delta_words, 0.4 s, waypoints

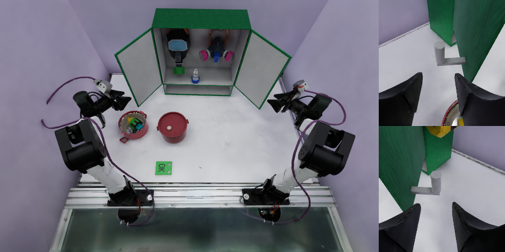R 409 680 541, -61 9 79, 79 -2 61, 45. L -323 677 558, 63 8 77, 78 1 -63, 48. Camera 850, 0 87 49, 100 0 0

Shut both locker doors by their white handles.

R left 34 down 6 away 46 tipaway 0 close 1 L right 35 down 3 away 43 ccw 1 close 1
